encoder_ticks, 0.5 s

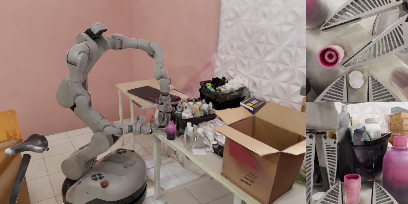R joints -62 3 -17 -53 -10 43 6, 481 69 40, 86 50 -7, 50 -86 -1, 55. L joints -32 33 114 -98 -40 57 -34, 453 137 30, -1 0 -100, -100 -4 1, 39. Camera 1043 -1655 902, -33 88 -34, 94 35 0
1346,2085,1852,1445,1938,2536,2120,55,1679,2428,3349,937,1591,2694,1662,39

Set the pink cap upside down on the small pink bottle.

1381,2104,1843,1505,1922,2553,2098,55,1551,2515,3326,722,1531,2805,1644,44
